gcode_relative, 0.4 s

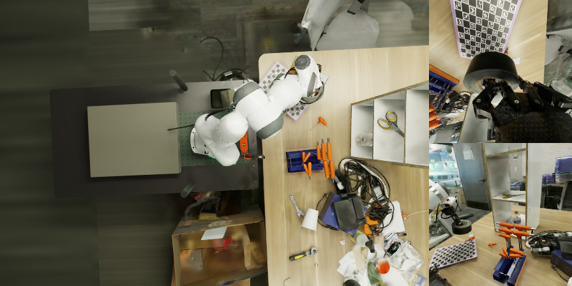R 506 299 189, 38 -10 -92, 42 91 8, 31. Camera 44 -2 1996, -4 -1 -100, 100 -1 -4

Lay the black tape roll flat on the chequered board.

G91 G1 X-33.5 Y15.9 Z-28.8 A-0.9 B-0.1 C-5.3 S0.4
